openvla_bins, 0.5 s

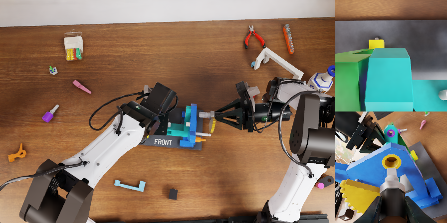R 156 12 838, -99 7 13, 7 -59 81, 22. L -48 35 860, 2 6 100, 100 9 -3, 14. Camera 906, 1 -36 -93

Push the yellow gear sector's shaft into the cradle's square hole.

128 128 128 128 128 128 19 127 129 129 128 128 128 0
